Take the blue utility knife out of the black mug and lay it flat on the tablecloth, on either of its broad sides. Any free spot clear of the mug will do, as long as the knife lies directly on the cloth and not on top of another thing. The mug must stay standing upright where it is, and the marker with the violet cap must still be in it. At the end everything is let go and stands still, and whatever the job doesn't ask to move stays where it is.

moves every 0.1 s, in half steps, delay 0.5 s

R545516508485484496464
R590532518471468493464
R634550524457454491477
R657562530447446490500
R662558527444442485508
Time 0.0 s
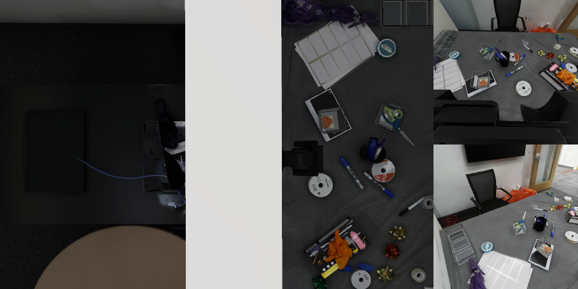C589 R586935242574567501502499400074

R666544526442440479500
R669538527441440478500
R670540531441438478500
R653546531449444482500
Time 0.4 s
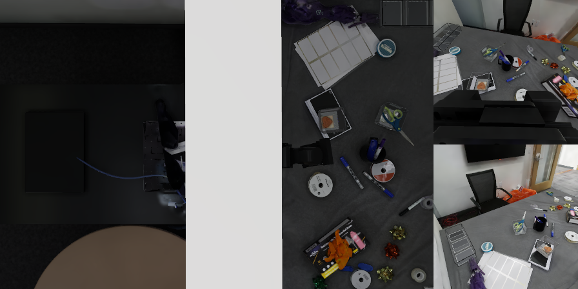C589 R598940245575566504517487402035

R631552528456450486500
R595550524470464492500
R571548522481476496500
R540538519490484500500
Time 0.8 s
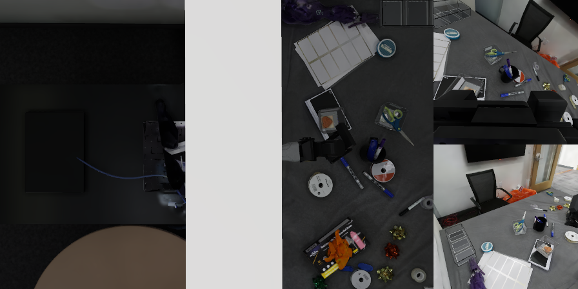C589 R622949249577564508541461417037

R523530518494490502500
R509528516498492504500
R506530515498492504500
R505532514499494506500
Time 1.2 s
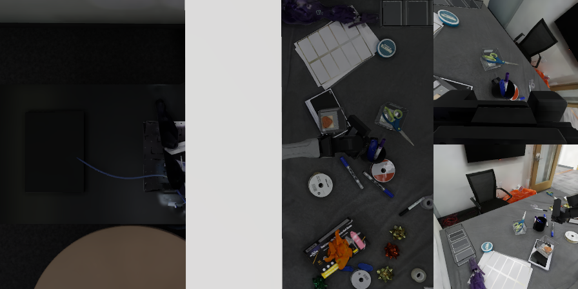C589 R641955251579560512552443436037

R503534515499494506500
R502534513500494507500
R500524510499496506500
R498510504
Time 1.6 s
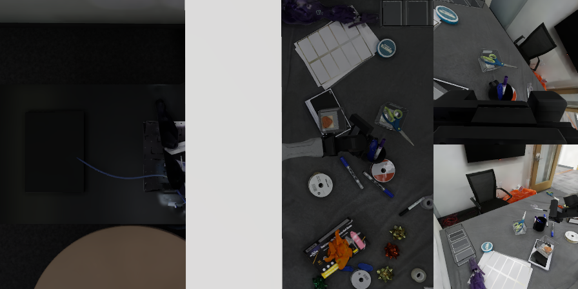C589 R645955251580559512553440440037

hold
R499496498
hold
hold
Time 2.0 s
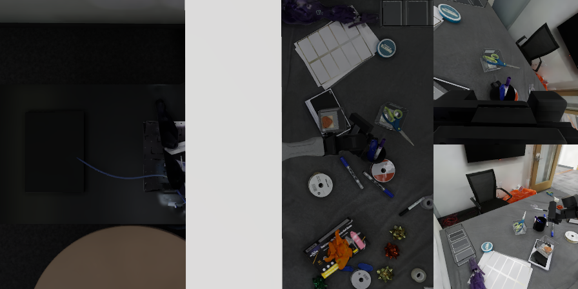C589 R645959253579560514556441441037

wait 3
R514528503499500503500
R529556507499500506500
R544572511500498507500
R548582513500498507500
R542562512
R540536512
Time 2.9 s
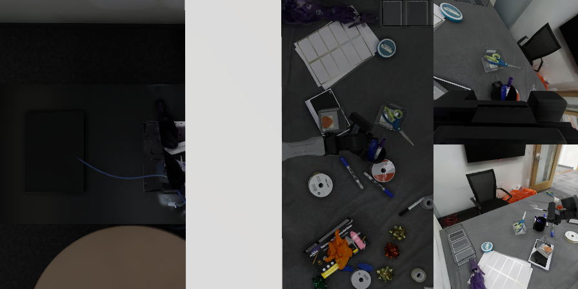C589 R646959253578561514556441442037

R537516511501500494500
R534512511
R527512508
R525512507501500497500
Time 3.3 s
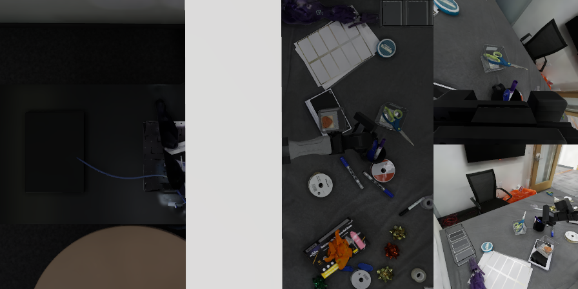C589 R652969254576563514559443442037

R512512504
R504514502
R501516502
R501516502
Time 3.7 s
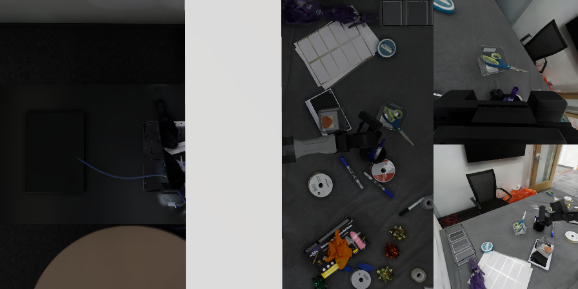C589 R658971256577562515558442442037

R501516502
R501516502
R501516502
R501510502
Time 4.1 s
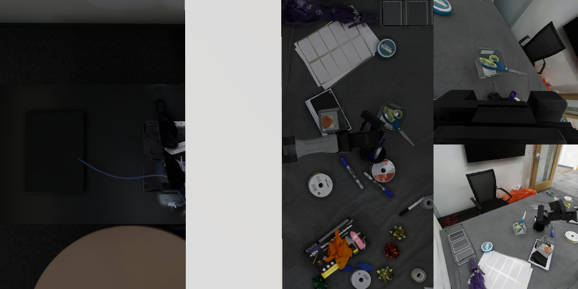C589 R660970256578561515557441442037

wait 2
R502496499
R502496499
R502496499
hold
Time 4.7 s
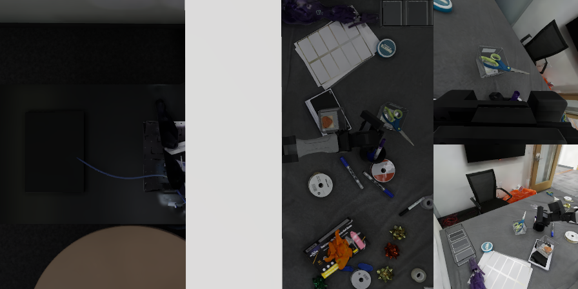C589 R660973257577562515558442443037

hold
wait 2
R499498498500500500464
R499500498500500500464
R499500498500500500477
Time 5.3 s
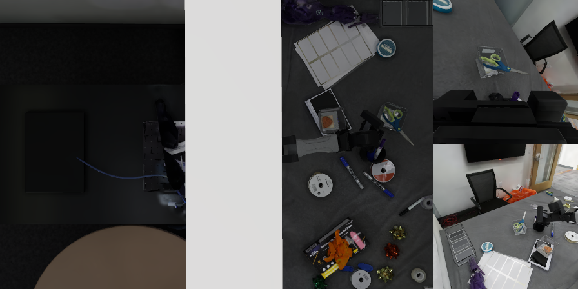C589 R660973257577561515557442443037

R495504496499502503489
R495504496499502503489
R495502496499500503489
R494504499
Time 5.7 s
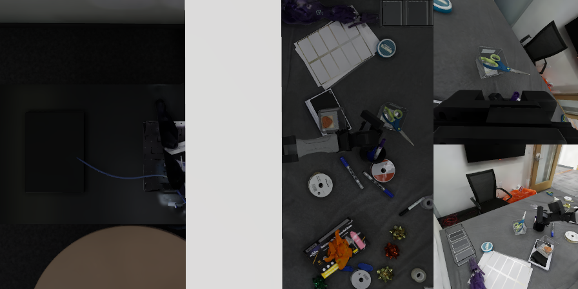C589 R660972257578561515557441442018

R496504498
R492492503
R490482507501500504490
R487462516
R485442525499500506490
R480412538493494505490
R479386546490490500490
R474370547485484496490
R469362543479480495490
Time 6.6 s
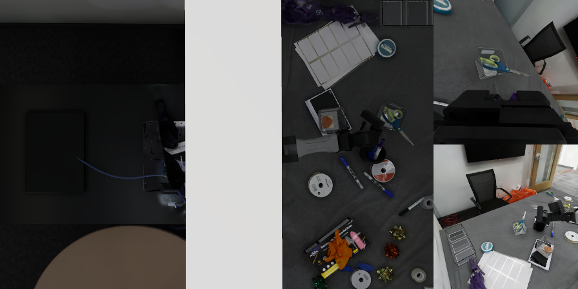C589 R660972257578561515557441442012

R472362534480482492490
R482360523483484485490
R488382504487492485490
R492408491491496487490
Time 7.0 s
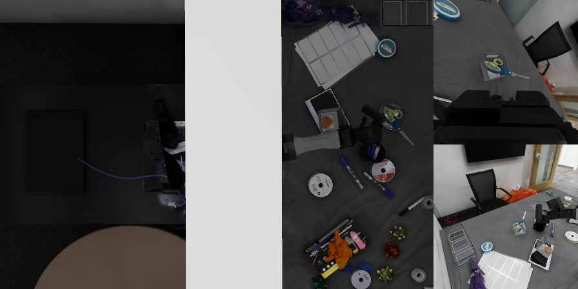C589 R658966262574565517562443445012

R494426487492500488490
R496434488494500487490
R499432488495502486490
R502428489497502485490
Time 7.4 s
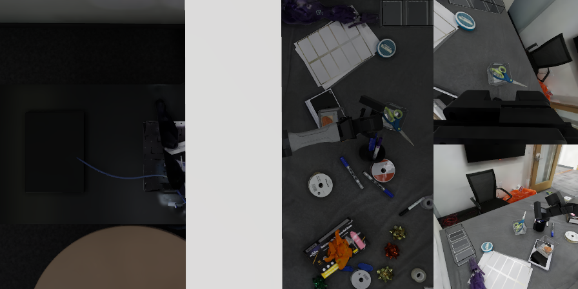C589 R656956270572567520568441456012

R502432492497502485490
R503442493498500487490
R503462498499500491490
R504488499
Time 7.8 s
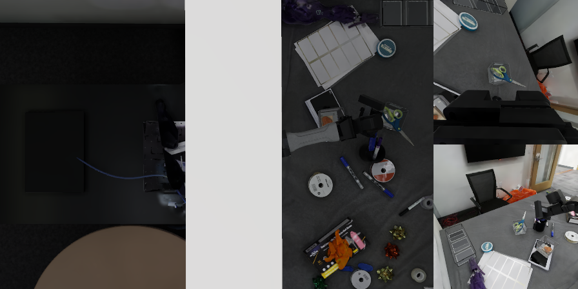C589 R654954269571568519569441458012

R506512501
R501524502
R501524502
R501524502
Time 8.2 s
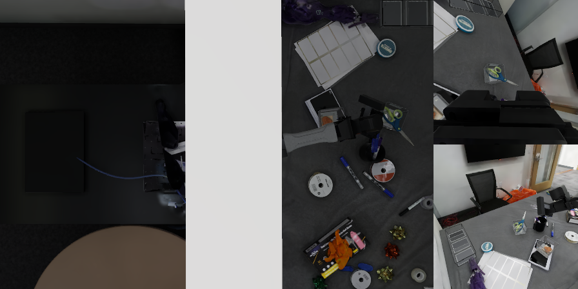C589 R654945268574564518565436458012

R501522502
R501522502
R501522502
R501522502
R501522502
R476484497497498495490
R452446494491494487490
R408442490484492487490
R386410489479488480490
R375400492477486474490
R376414489474484477490
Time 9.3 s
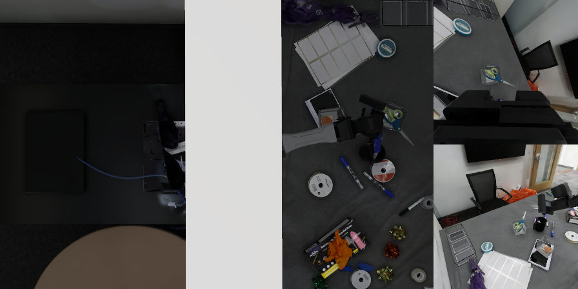C589 R655943268576562518563435459012

R376448486472486481490
R377480483470486489490
R384518483468488493490
R392538485469488494490
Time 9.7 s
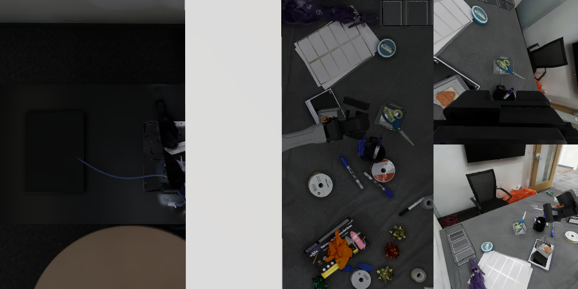C589 R638948266570569515570436468012

R416570488474490494490
R434594489477490494490
R458602492482492488490
R473598497487494485490
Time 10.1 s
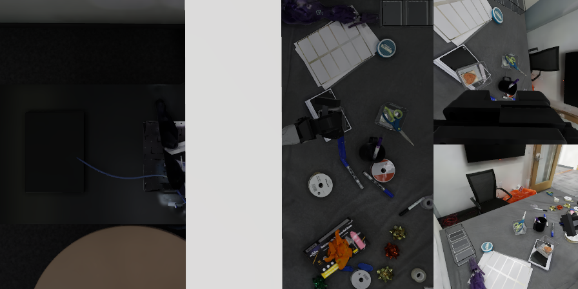C589 R616945264571569512570431483012

R484588501490494482490
R493588505492494481490
R499582506493496486490
R501572504494496487490
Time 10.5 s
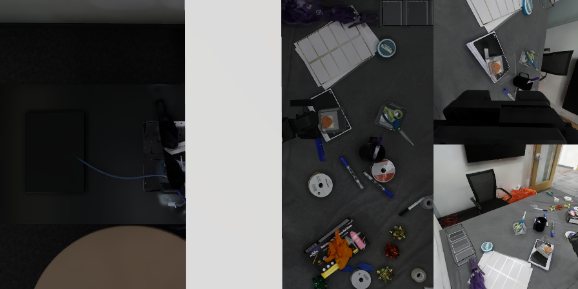C589 R599963262565575506576434499012

R518550509496498488490
R532536514500498486490
R540528516501500487490
R539526517503500491490
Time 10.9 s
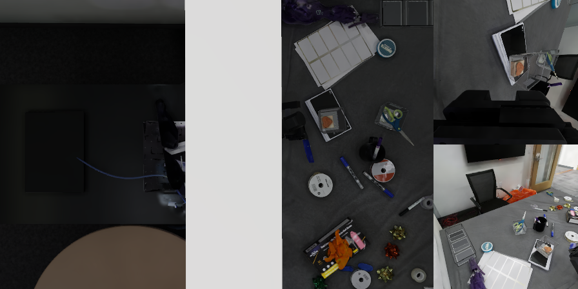C589 R591983261564577502576436507012

R534518518503500493490
R531510517504500495490
R520508515
R511506512
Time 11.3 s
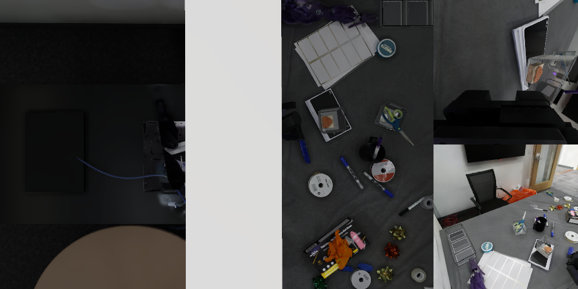C589 R591995261564577500576436511012

R504506509
R501506509
R502506510
R501506509
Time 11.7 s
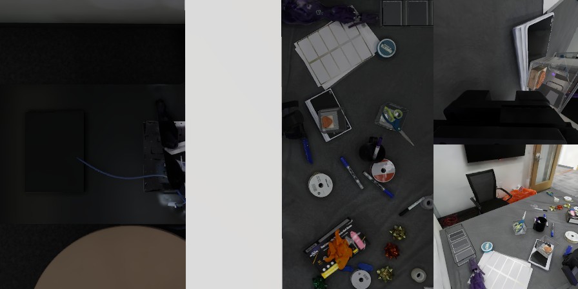C589 R595999262566575499574434512011

R501504509
R500504507
R500504507
R499504506
R499504506
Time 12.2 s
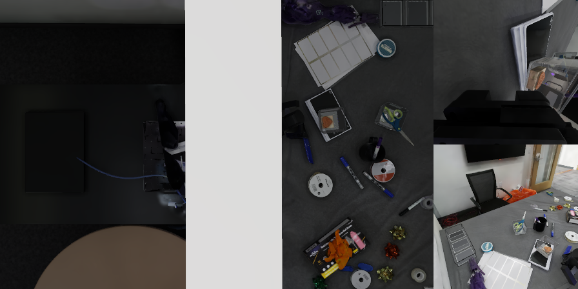C589 R596999262567574499574434512011

R498504504
R498504504
R498504504
R497504502
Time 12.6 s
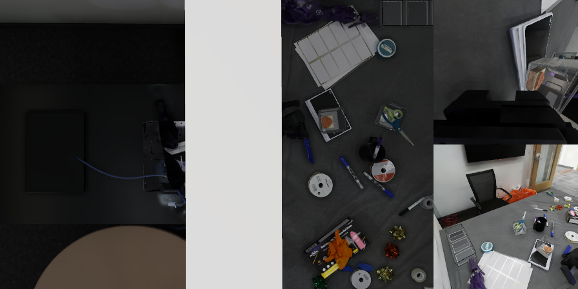C589 R596999262567574499574434511011

R497504502
R497504502
R497504502
R497504502
R499500503501498502528
R504496502501500502528
R507492503500500500526
R499500498499498506506
R496506498498498508500
R496504498499498506500
R483500500499498506500
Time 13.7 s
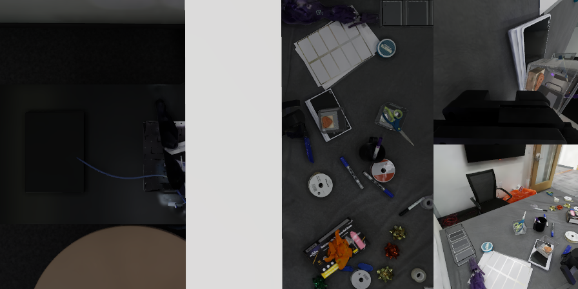C589 R597998263568574500573433511023

R470494499
R459488497501500504500
R449480496502502506500
R444460490506510505500
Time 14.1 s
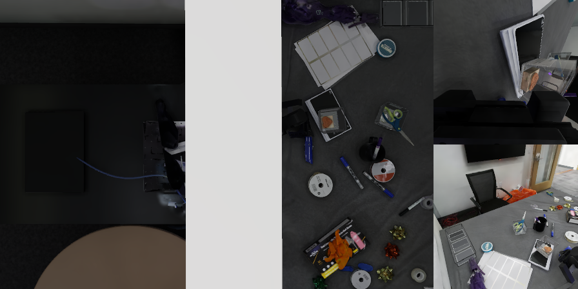C589 R599997263568573499573432510039

R449438482511520505500
R462412477519534504500
R471402476525544505500
R481398479529550507500
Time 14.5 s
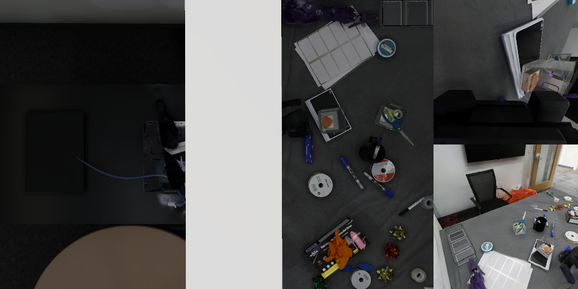C589 R597997265567574502574433510039

R486394480532552507500
R484408477527548508500
R480424470521542510500
R478454464510532508500
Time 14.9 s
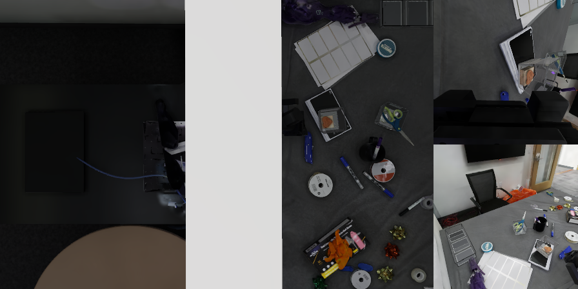C589 R590989266564577505577436497039

R479472466501522504500
R486480469496514501500
R495474472495510496500
R503470476494508492500
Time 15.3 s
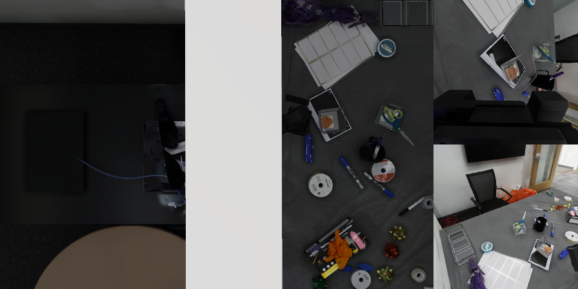C589 R590975268563578507576442470039

R506468477495508489500
R508468480495506489500
R509474482494506492500
R506486484494506495500
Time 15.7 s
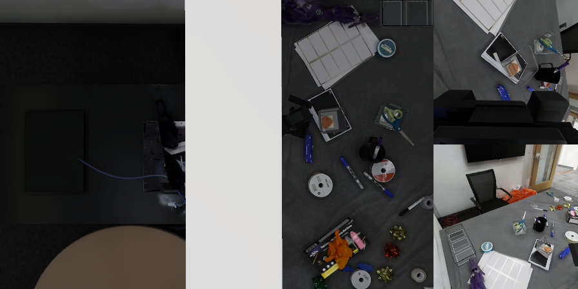C589 R587974267558581506577448462039

R505494489493504497500
R501500494
hold
hold
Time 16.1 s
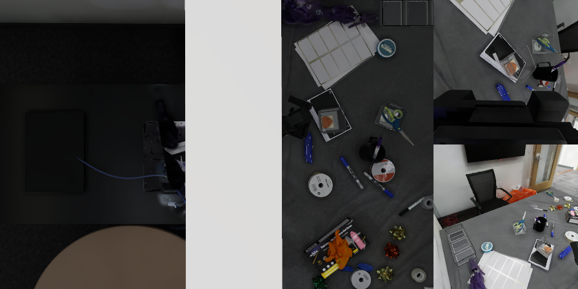C589 R587971266559580506575447460039

hold
R501502504
R499502503
hold
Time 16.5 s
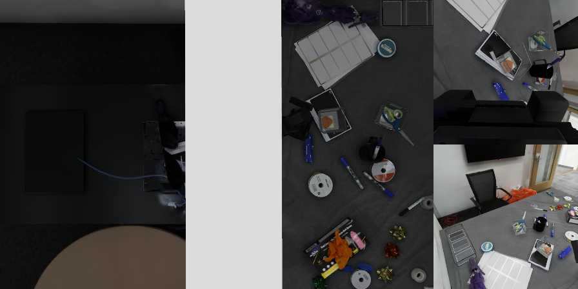C589 R588970264561579502573445460039

hold
hold
hold
hold
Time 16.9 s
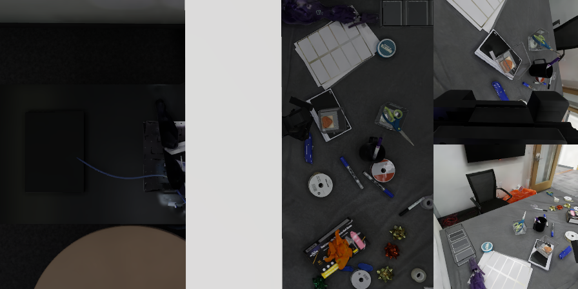C589 R588970263561579502573444460039

hold
hold
hold
hold
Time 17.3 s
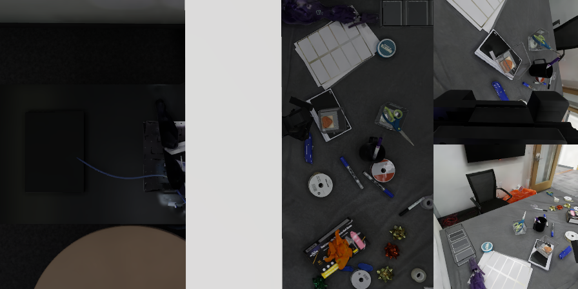C589 R588970263561579502573444460039

hold
hold
hold
hold
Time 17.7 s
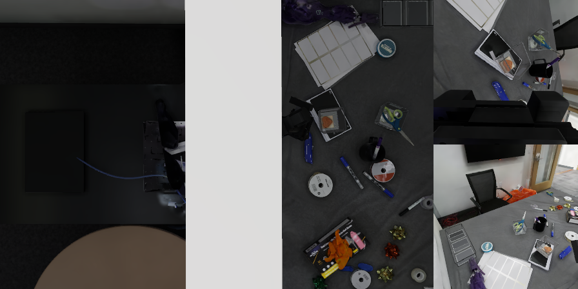C589 R588970263561579502573444460039

done
